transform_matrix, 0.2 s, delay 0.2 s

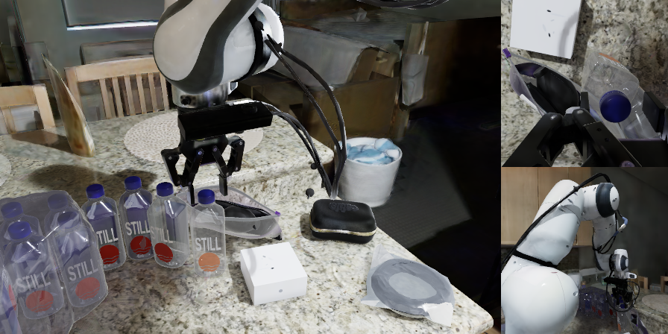R 577 185 177, -3 -1 -100, 4 100 -1, 56. Camera 24 405 541, 77 -43 -47, -48 -88 0
matrix: -0.999 0.042 -0.031 0.577 0.042 0.999 -0.006 0.185 0.031 -0.007 -0.999 0.177; gripper: 0.056

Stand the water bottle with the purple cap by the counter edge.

matrix: -0.999 0.048 -0.005 0.583 0.048 0.999 -0.005 0.185 0.005 -0.005 -1.000 0.168; gripper: 0.043
